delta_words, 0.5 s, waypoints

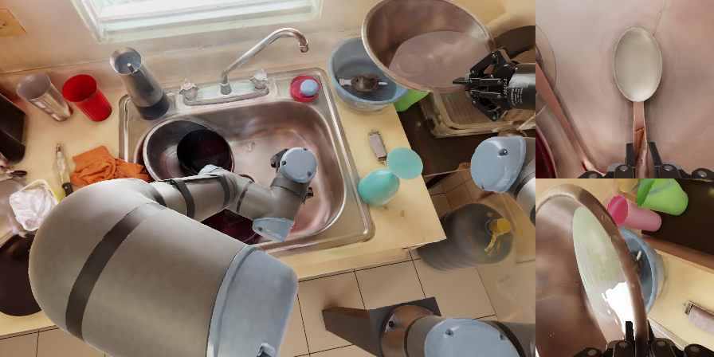R 395 495 405, -31 71 63, 32 70 -64, 11. L 64 871 272, -1 100 5, 99 0 15, 15. Camera 895, 0 93 37, 100 0 0

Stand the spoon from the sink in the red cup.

R right 0 tipaway 0 close 11 L right 1 up 78 tipaway 0 close 15
